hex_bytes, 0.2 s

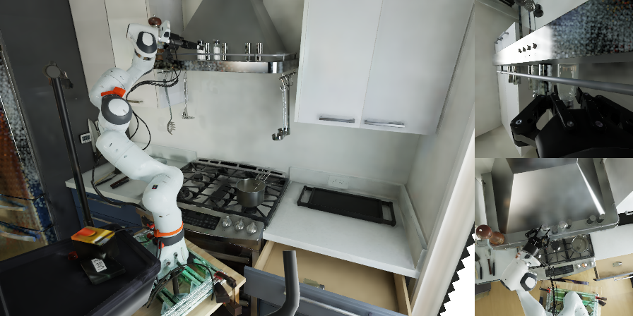R -189 -5 1483, 89 20 41, -41 0 91, 40. Camera 857, 0 38 93, 100 0 0

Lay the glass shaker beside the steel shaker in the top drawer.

6EC7FF7BF818800806FFF
